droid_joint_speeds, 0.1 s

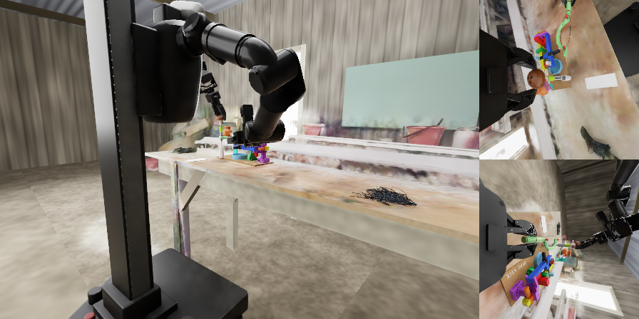R joints 18 -65 33 -118 -31 -19 15, 301 -78 133, 46 86 -21, 89 -46 1, 16. L joints -93 55 -88 -111 -40 -49 -60, 467 140 235, 39 -16 -91, 40 92 1, 54. Camera -577 -840 258, 76 62 -18, 63 -77 0

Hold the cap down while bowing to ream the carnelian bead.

[0.39, 0.06, -0.25, 0.22, 0.18, -0.26, 0.35, 1.00, 0.00, 0.00, 0.00, 0.00, 0.00, 0.00, 0.00, 0.58]
